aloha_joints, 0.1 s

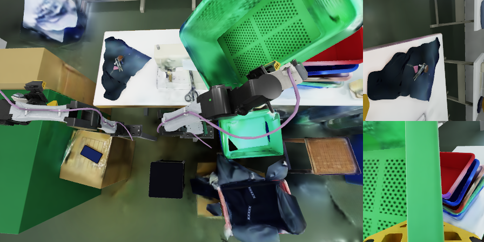R joints -81 64 107 -56 -35 12, 128 -458 523, 68 -71 -18, -72 -61 -34, 11. L joints 90 82 95 -89 53 -4, 132 481 326, 80 14 -58, 59 -12 80, 93. Camera -116 -205 952, 19 8 -98, 3 -100 -7
[1.571, 1.435, 1.653, -1.552, 0.933, -0.070, 1.00, -1.422, 1.109, 1.863, -0.977, -0.605, 0.216, 0.12]

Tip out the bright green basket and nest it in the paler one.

[1.571, 1.435, 1.653, -1.552, 0.933, -0.070, 1.00, -1.703, 1.237, 1.795, -1.113, -0.868, 0.094, 0.00]
